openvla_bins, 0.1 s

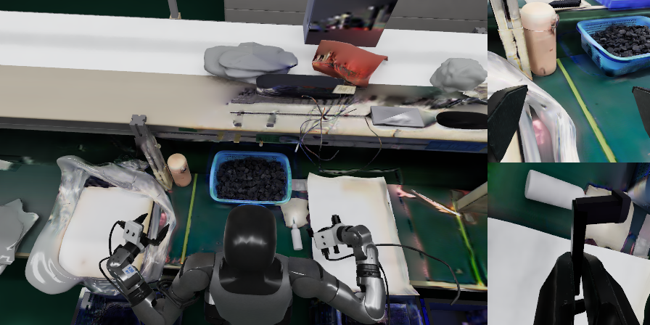R 263 240 982, -41 19 89, -23 -97 10, 7. L -284 190 933, 43 -60 67, 90 35 -27, 82. Camera 1074, 2 -51 -86

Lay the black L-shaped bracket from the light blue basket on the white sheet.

137 134 125 125 136 122 0 128 128 128 128 128 128 255
